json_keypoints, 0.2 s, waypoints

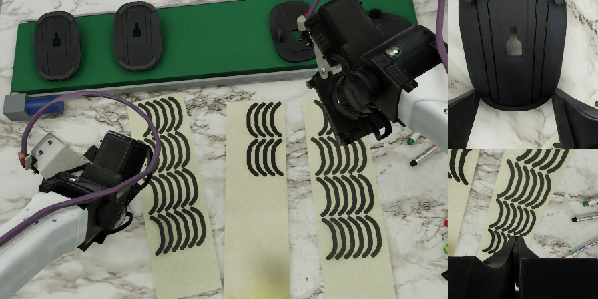R 325 -94 140, 30 14 -94, 43 -90 1, 0. L 241 296 19, 36 49 -79, 81 -59 0, 80. Camera 4 0 852, 38 10 -92, 4 -99 -9
{"right": {"points": [289.2, -110.5, 253.6, 320.7, -85.0, 140.2, 329.3, -103.1, 140.3]}, "left": {"points": [198.7, 237.1, 114.1, 282.0, 266.7, 18.7, 201.0, 325.7, 18.9]}}

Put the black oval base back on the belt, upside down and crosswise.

{"right": {"points": [289.1, -110.5, 253.4, 320.5, -85.1, 139.9, 329.1, -103.2, 140.0]}, "left": {"points": [198.7, 237.1, 114.1, 279.5, 268.5, 18.7, 203.4, 323.9, 18.9]}}
